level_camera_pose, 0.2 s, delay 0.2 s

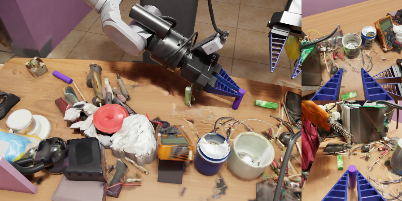R 211 441 385, 87 28 -41, -42 1 -91, 16. L 263 331 343, -37 61 -70, -89 0 46, 38. Camera 501, -1 78 63, 100 1 0
R553610346587528459458501409016 L566583336463561430411500546038

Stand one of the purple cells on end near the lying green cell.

R553611346587529460458500409000 L566583336463561430411500546039
